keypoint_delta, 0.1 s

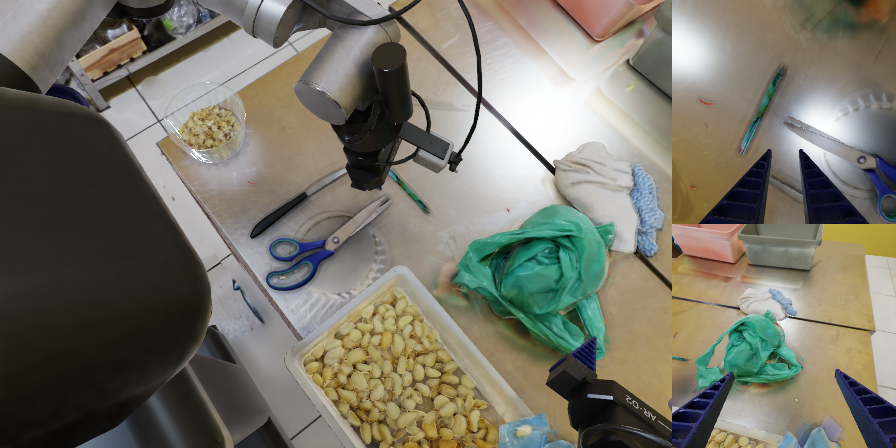R 322 529 18, 51 57 64, 79 -1 -62, 103. L 83 709 323, 26 96 -7, -38 3 -92, 29. Camera 785, 1 94 33, 100 -1 0

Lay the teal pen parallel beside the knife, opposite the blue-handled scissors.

L515506518493500496501501482
